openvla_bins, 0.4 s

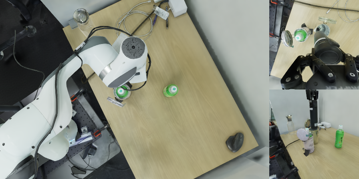R -1 -99 1000, 0 7 100, 58 -81 6, 65. Camera 1361, 0 -8 -100

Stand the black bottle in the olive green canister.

125 116 129 128 129 125 72
